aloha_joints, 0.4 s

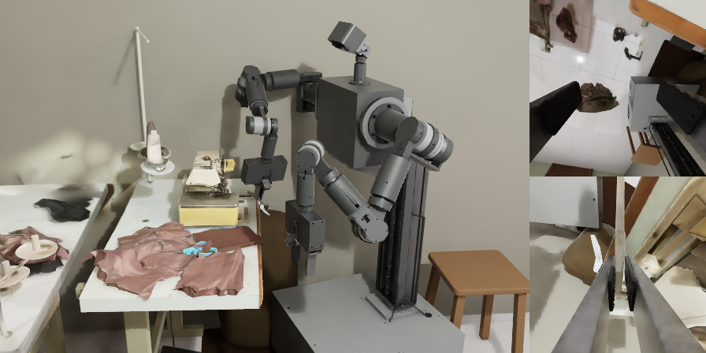R joints -1 101 146 73 -87 74 -12, 306 -160 59, 8 -30 -95, 99 12 5, 9. L joints -121 -77 112 -115 -32 135 -39, 379 415 87, 1 1 -100, 2 -100 -1, 86. Camera 950 1679 845, -32 -88 -34, -94 34 0
[-2.112, -1.343, 1.958, -2.004, -0.550, 2.365, -0.676, 1.00, -0.014, 1.759, 2.550, 1.277, -1.519, 1.295, -0.207, 0.10]

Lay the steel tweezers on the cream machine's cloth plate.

[-2.112, -1.343, 1.958, -2.004, -0.550, 2.365, -0.676, 1.00, 0.107, 1.811, 2.539, 1.285, -1.411, 1.229, -0.569, 0.00]
